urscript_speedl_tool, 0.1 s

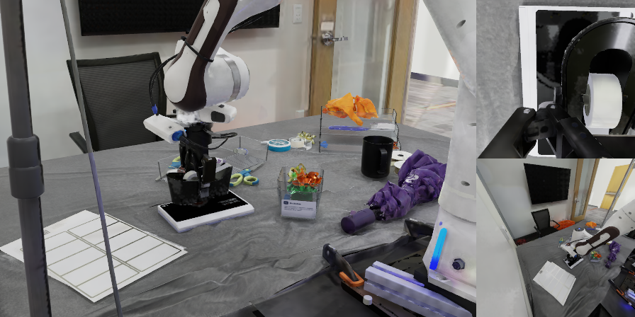R -94 442 1043, -1 100 1, -51 -1 86, 58. Camera 502, 0 33 94, 100 0 0

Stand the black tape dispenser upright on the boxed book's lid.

speedl(in_tool([0.004, -0.003, 0.001, 0.00, 0.00, 0.00]), a=5)
rq_move(204)
